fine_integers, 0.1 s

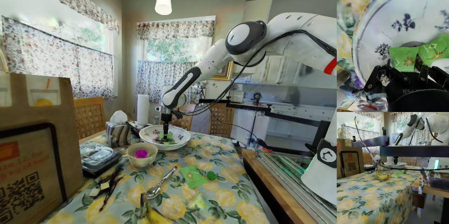R 568 -410 30, 0 1 -100, -21 98 1, 83. Camera 439 352 370, 15 -97 -21, -98 -17 8
56796,-40972,3012,-3234,31188,190,8298

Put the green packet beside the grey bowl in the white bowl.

56784,-41275,2822,-3236,31241,48,8777
